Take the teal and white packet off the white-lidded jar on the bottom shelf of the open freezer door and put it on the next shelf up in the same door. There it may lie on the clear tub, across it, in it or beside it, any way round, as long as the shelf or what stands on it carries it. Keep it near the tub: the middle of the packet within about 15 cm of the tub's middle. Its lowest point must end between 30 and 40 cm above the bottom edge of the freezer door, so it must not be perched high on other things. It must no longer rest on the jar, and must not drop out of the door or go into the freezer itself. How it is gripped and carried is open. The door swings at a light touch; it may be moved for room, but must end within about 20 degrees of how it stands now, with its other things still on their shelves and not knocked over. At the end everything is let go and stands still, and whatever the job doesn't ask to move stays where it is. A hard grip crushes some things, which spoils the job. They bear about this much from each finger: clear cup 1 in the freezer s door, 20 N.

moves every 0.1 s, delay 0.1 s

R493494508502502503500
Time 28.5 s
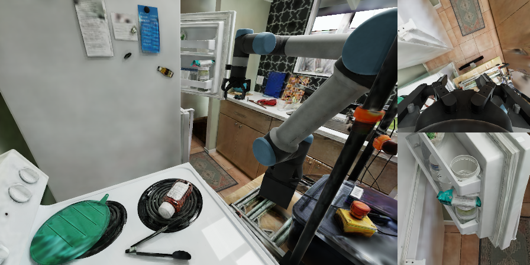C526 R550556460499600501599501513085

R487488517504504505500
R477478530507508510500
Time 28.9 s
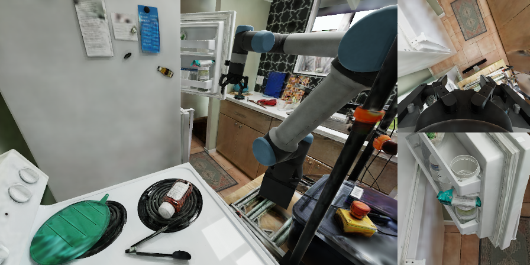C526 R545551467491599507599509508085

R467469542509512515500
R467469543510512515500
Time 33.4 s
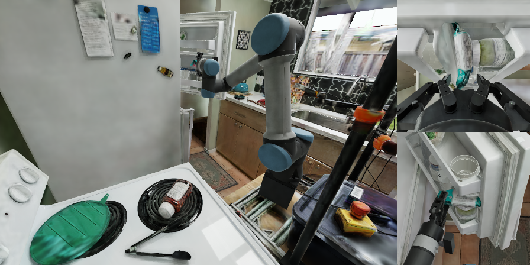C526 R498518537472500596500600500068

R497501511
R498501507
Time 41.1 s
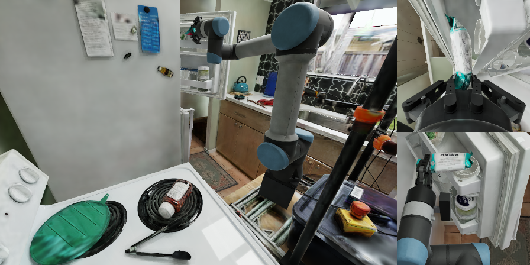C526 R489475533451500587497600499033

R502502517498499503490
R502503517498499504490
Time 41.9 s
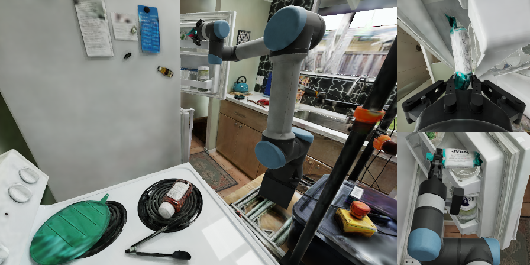C526 R491476541450500587485598491033

R499504501
R499503501
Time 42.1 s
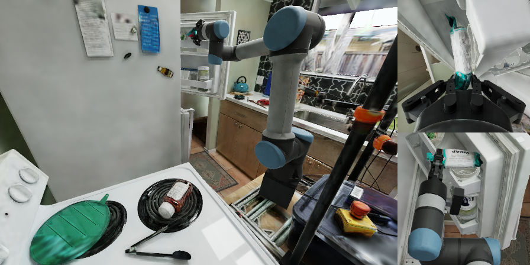C526 R491477541450500587484598491033

R499503501500500500537
R500503501500500500537
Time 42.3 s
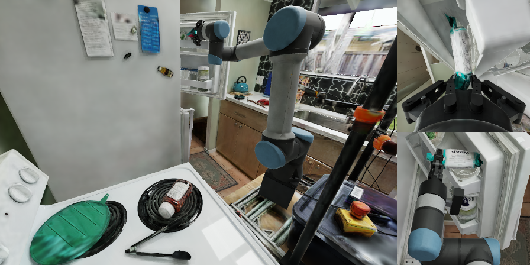C526 R491477541450500587484598491033

R500502501500500500537
R500502501500500500529
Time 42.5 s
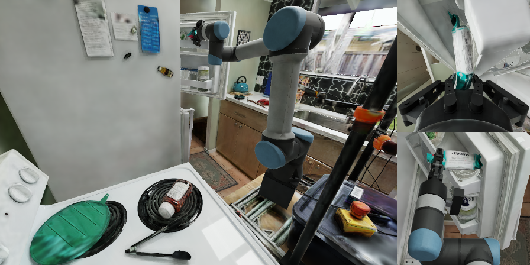C526 R491477542450500587484598491048

R499501501500500500515
hold
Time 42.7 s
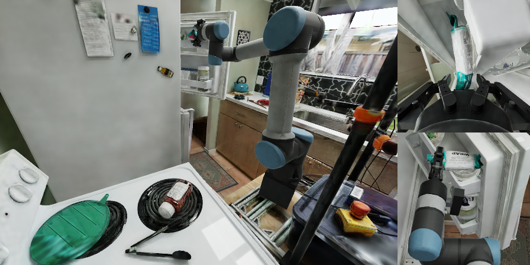C526 R491477542450500587484598491069

R502500495
R505500489
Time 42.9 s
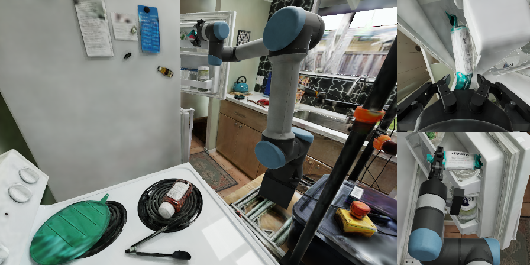C526 R491477542450500587484598491070

R507499485
R507499485
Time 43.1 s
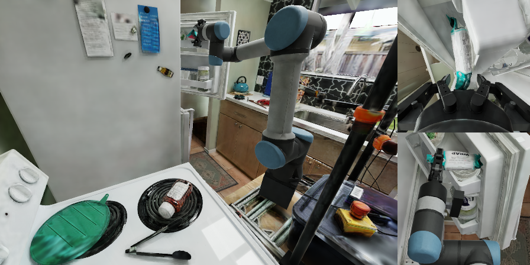C526 R492478540450500587484598491070

R507498484
R507498484
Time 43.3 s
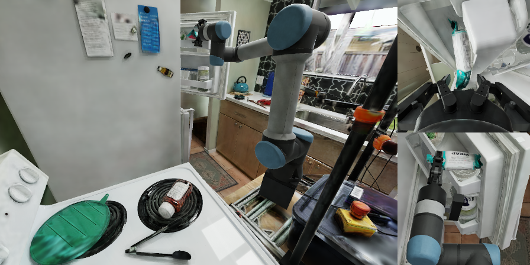C526 R493478537450500587484598491070

R507496484
R507496484
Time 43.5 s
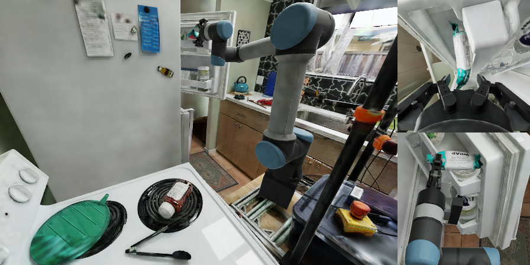C526 R494477535450500587484598491070

R507495484
R509489479
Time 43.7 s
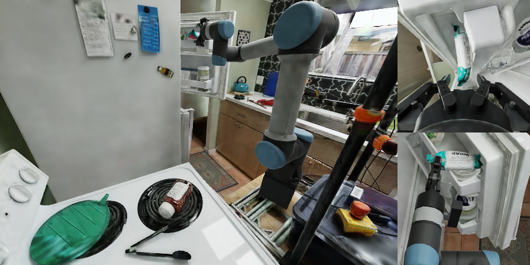C526 R496477532450500587484598491070

R511483475
R513479471
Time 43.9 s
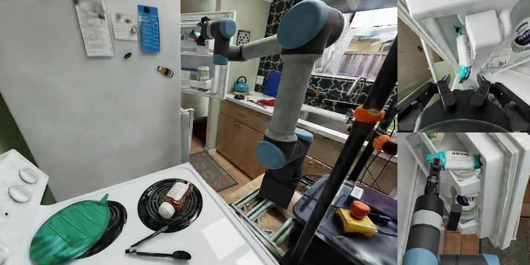C526 R497475529450500587484598491070

R513479472
R511482476
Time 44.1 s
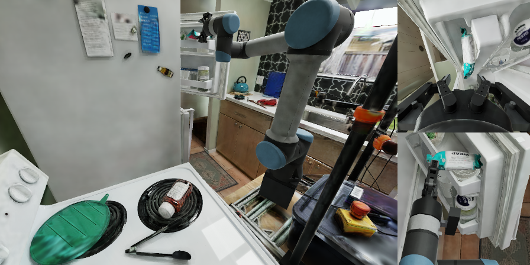C526 R500471524450500587484598491070

R508485481
R504492490
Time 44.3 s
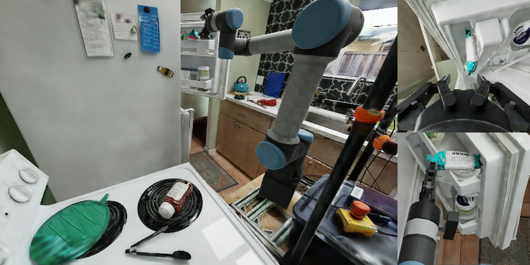C526 R502468520450500587484598491070

R502496495
hold
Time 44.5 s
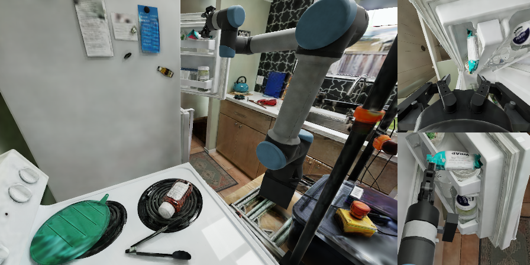C526 R502467519450500587484598491070

hold
hold
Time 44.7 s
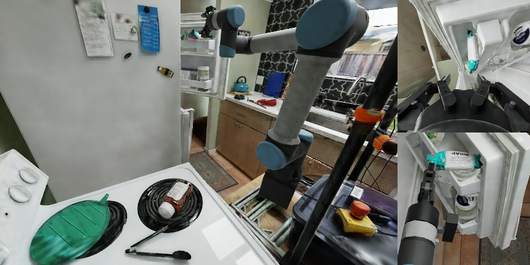C526 R502467519450500587484598491070

hold
hold
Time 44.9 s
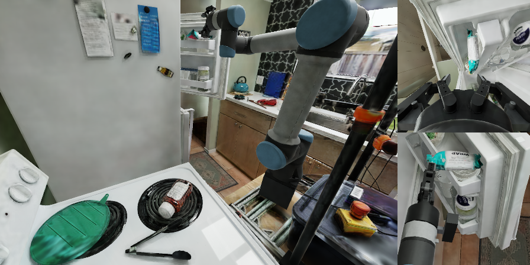C526 R502467518450500587484598491070

hold
hold
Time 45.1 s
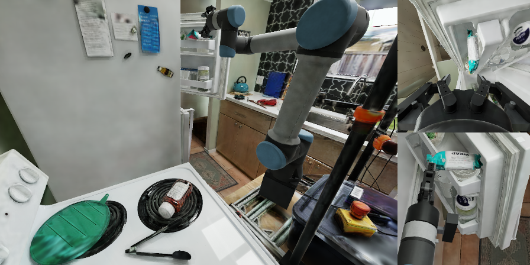C526 R502467518450500587484598491070

hold
hold
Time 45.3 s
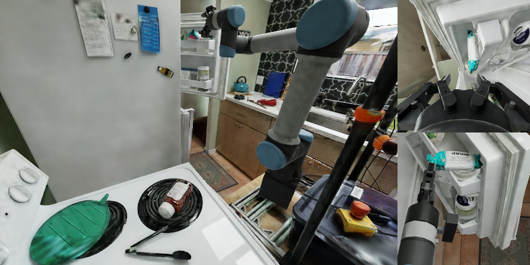C526 R502467518450500587484598491070

hold
hold
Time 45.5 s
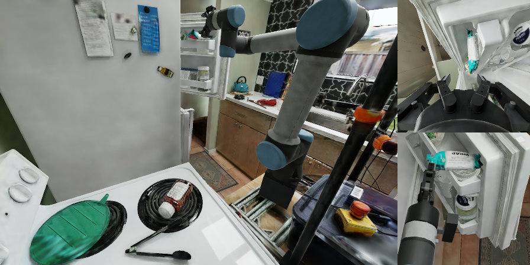C526 R502467518450500587484598491070

hold
hold
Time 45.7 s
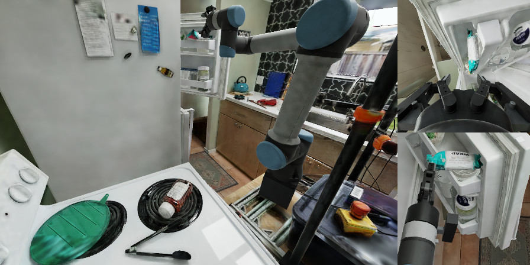C526 R502467518450500587484598491070

done
